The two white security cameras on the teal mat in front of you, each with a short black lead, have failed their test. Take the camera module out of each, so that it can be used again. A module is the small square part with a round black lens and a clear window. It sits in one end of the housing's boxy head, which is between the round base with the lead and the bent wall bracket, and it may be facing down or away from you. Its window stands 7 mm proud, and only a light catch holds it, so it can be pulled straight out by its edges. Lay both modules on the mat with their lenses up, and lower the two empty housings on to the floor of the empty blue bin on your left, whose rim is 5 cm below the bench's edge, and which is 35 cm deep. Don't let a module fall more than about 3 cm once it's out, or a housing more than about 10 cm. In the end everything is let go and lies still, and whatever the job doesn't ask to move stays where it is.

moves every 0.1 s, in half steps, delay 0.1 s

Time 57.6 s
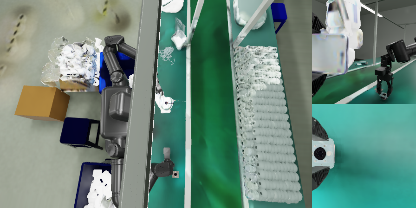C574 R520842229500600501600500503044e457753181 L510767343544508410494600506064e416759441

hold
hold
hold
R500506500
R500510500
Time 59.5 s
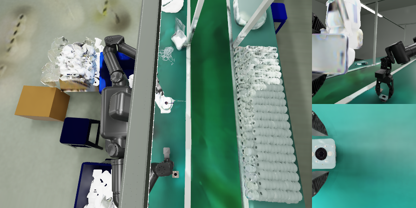C574 R519845229500600500600500503061e459753181 L510767343544508410494600506064e416759441

R504472501
R506472501
R506472501
R506472499
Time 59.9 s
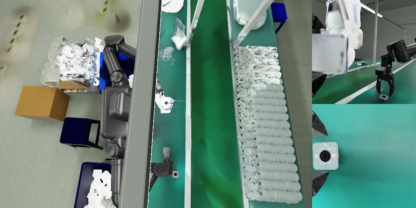C574 R519841229499600500600501503061e457754181 L510767343544508410494600506064e416759441

R506472499
R506470499
R506470501
R508472502
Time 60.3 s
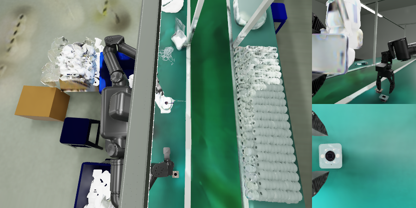C574 R519836229499600500600501503061e455754181 L510767343544508410494600506064e416759441

R506482499
R506492499
R504496499
R504496501
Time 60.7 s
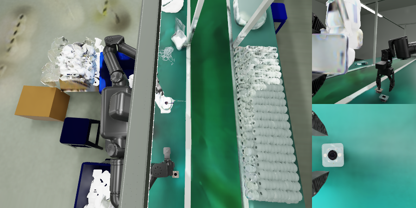C574 R519833229500600500600500503061e454755181 L510767343544508410494600506064e416759441

R504496501
R504496499
R502498498
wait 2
L504508509500496502490e492500498
L514528532501486513490e473498492
L523558566507472526490e445492480
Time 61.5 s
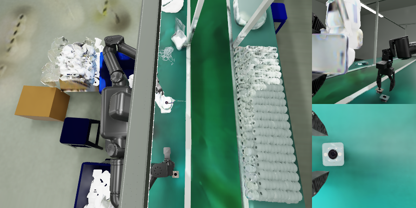C574 R520833229500600500600500503061e454755181 L511768344546509411492600506064e413759440

L521588601510460541490e421482469
L505614632513452552490e405468455
L474634658515446563490e396448441
L434644676517442573490e395426426
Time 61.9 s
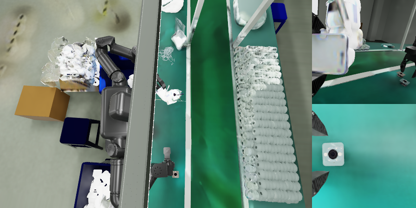C574 R520833229500600500600500503061e454755181 L513788367563533430460591507064e398754433

L388642681520442580490e406406412
L344620675519442582490e423388402
L308588659517444583490e443378394
L291554637517448581490e468374391
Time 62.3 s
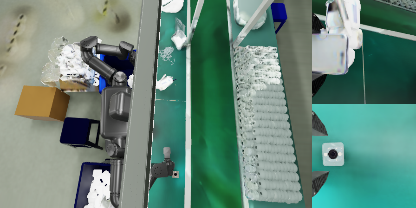C574 R520833229500600500600500503061e454755181 L488814403554576463417554489064e380735415

L293518609515452575490e492380396
L309488582512458566490e506394403
L338470557511466553490e518414418
L382466536508474541490e520436437
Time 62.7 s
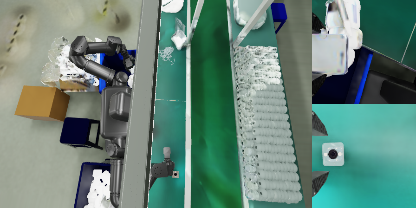C574 R520833229500600500600500503061e454755181 L448816424518597484408511462064e377714395

L429476517505484526490e516462463
L472490506502496509490e507484485
L492496500
hold
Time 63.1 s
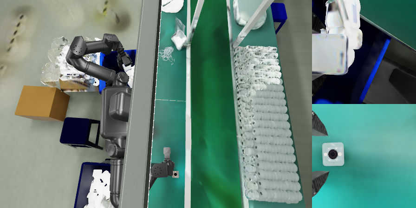C574 R520833229500600500600500503061e454755181 L436812428505599488411499454064e379706388

L496500499
L496500499
L496500499
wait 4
L497506505502496500490e498504502
L487518524502488498490e487518505
L474538546505478497490e473542511
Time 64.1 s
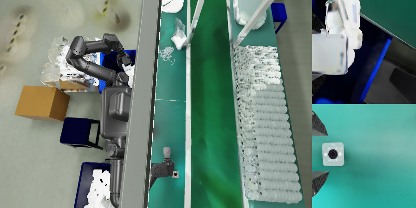C574 R520833229500600500600500503061e454755181 L434813429505599489412499452064e379707388

L460562565507466495490e462566514
L446588570507458497490e455586517
L432616567506452499490e457604521
L425642555503450503490e460620522
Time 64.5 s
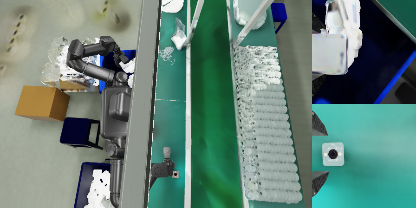C574 R520833229500600500600500503061e454755181 L424827442507600496427502432064e372721390

L419666536500452508490e468634524
L424684512497456512490e481642522
L432692485496460518490e495646522
L443692469497468522490e510644522
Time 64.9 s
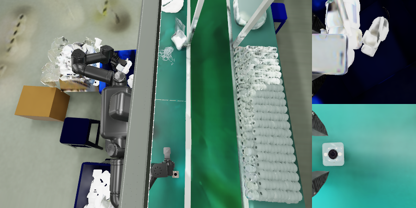C574 R520833229500600500600500503061e454755181 L405861449498600499453498412064e367746395

L462680459497476524490e524638522
L474660458500484527490e534630522
L488636463502492527490e543616519
L500610469505498524490e546598516
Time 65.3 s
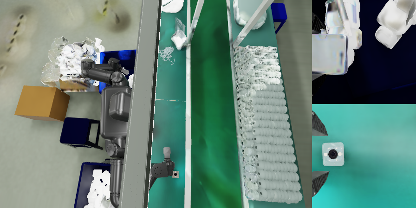C574 R520833229500600500600500503061e454755181 L394896442479598498469491405064e371772399

L508584481508502520490e546582514
L512560492508504518490e541564511
L512540501510504512490e533546509
L512522503507504508490e521526507
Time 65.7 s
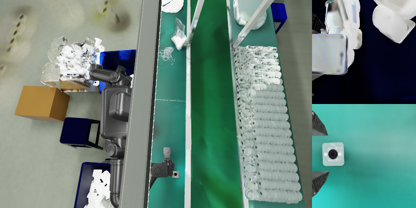C574 R520833229500600500600500503061e454755181 L394911439464593504470492405064e379787401

L507508504e509510504
L505500503
L503498505
L503498505
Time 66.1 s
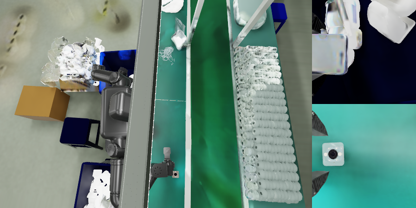C574 R520833229500600500600500503061e454755181 L395913439462592506468493405064e381790402

L503498505
L503498503
hold
hold
hold
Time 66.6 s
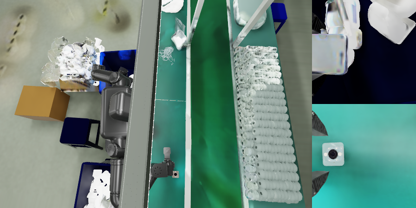C574 R520833229500600500600500503061e454755181 L395913439462592506468493405064e381790402

L502506500
L502512500
L500514500
L498514500
L498514500
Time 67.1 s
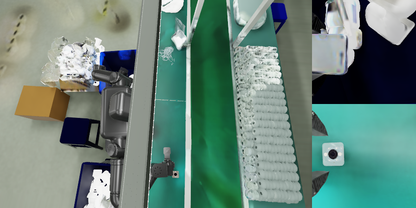C574 R520833229500600500600500503061e454755181 L396915440462592506468493405064e382792402

L498516498
L498514498
L498510498
L498506498498498500527
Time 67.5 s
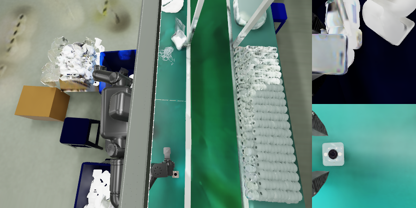C574 R520833229500600500600500503061e454755181 L396917440462592507468494405064e384793402

L498504498498500500527
L498502498500500500524
L498502498500500500513
hold
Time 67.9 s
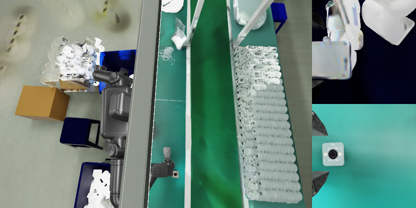C574 R520833229500600500600500503061e454755181 L396917440462592506468493405088e384794402

hold
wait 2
L502490498
L506482499
L506476499
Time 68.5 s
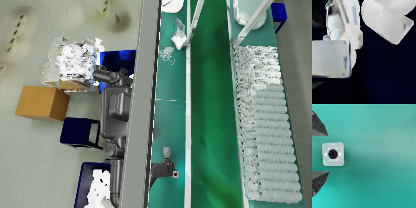C574 R520833229500600500600500503061e454755181 L396917439462592506468493405090e383793402

L506474501
L506474501
L505474503
L505474503
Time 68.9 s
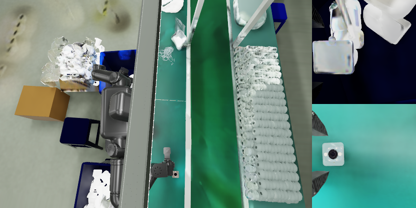C574 R520833229500600500600500503061e454755181 L397912439462592505469493405090e382791402

L505474503
L503482503
L500492502
L498496502
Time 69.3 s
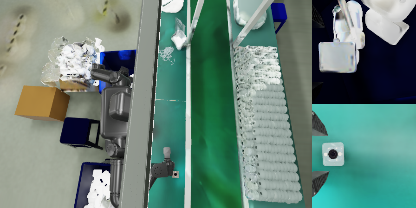C574 R520833229500600500600500503061e454755181 L398909439462592506468493405090e381789403

L499496504
L499498504
L500498502
hold
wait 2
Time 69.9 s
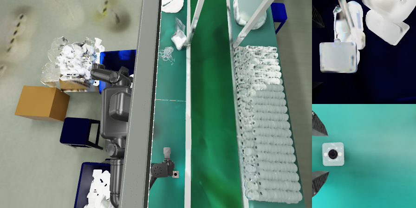C574 R520833229500600500600500503061e454755181 L398908439462592506468493405090e380787403

L491472535512502501500e490486498
L473396619540506504500e472450498
L462296705572512509500e455412501
L477352638550508507500e471438500
L492316631554510505500e473428500
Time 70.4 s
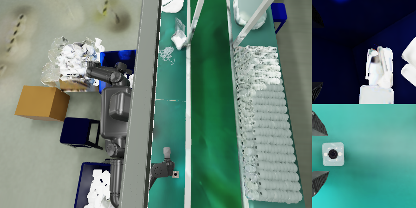C574 R520833229500600500600500503061e454755181 L394884465460584536463521410090e375777403

L509254649568516506500e472410498
L517278622558516504500e480420500
L510406541522508501500e492464498
L499482506
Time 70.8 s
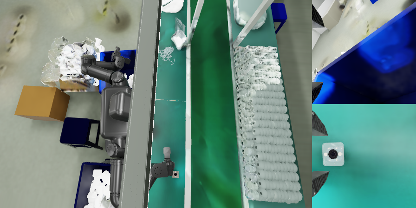C574 R520833229500600500600500503061e454755181 L396845489462563568454551428090e371764403

hold
hold
hold
hold
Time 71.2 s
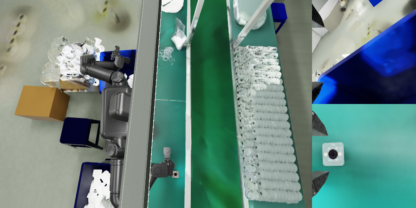C574 R520833229500600500600500503061e454755181 L395844489463562569454552428090e370763403

hold
hold
hold
hold
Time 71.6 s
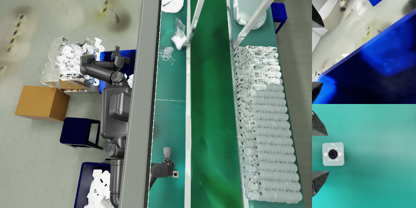C574 R520833229500600500600500503061e454755181 L395844489463562569454552428090e370763402

hold
hold
hold
hold
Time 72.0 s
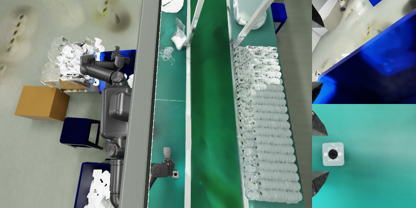C574 R520833229500600500600500503061e454755181 L395844489463562569454552428090e370763402

hold
hold
hold
hold
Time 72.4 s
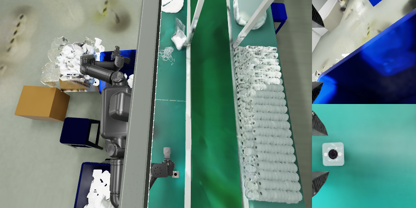C574 R520833229500600500600500503061e454755181 L395844489463562569454552428090e370763402

done
